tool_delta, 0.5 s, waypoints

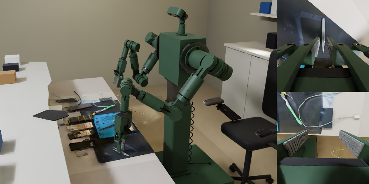R -174 747 2190, -27 96 -10, -33 1 94, 85. L -94 832 1395, -10 99 7, -60 0 -80, 22. Camera 860, 0 34 94, 100 0 0

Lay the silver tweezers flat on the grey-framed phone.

L501500509500499500493
